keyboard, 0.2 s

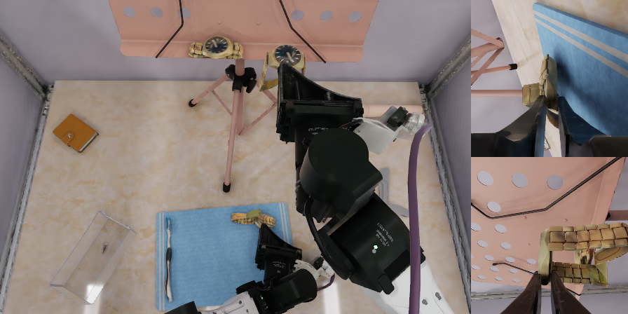R 73 413 295, 7 5 100, 1 100 -5, 11. L 72 898 175, 16 45 88, -10 90 -43, 11. Camera 929, 0 92 38, 100 1 0

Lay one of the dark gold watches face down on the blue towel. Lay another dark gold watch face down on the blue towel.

R> x11 L> x11
